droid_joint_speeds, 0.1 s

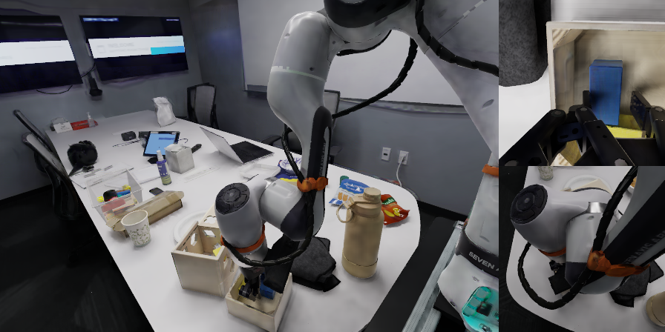R joints 2 41 26 -131 -73 149 70, 389 232 31, 9 -20 -98, -36 91 -22, 43. Camera 32 516 603, 71 -57 -42, -66 -75 -10

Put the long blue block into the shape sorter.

[-0.32, 0.04, 0.04, -0.09, 0.08, 0.42, -0.31, 0.51]
